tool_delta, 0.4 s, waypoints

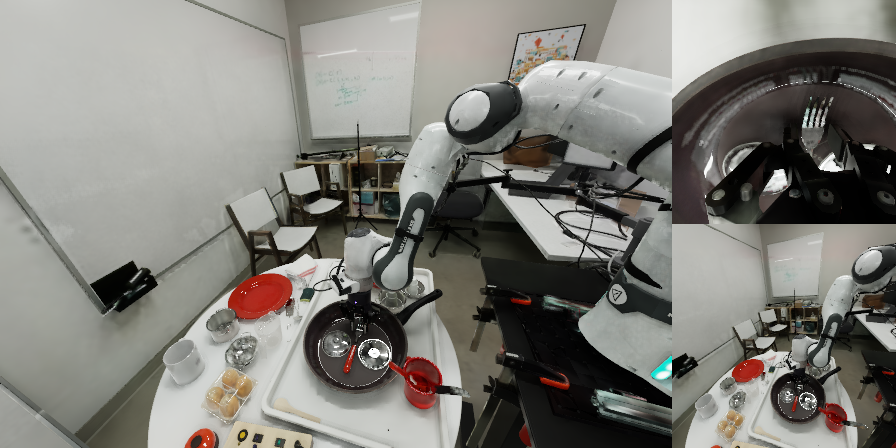R 26 669 541, -4 99 -14, 94 0 -34, 38. Camera 694, -4 45 89, 100 8 0

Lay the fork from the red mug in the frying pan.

R494501408501500500499
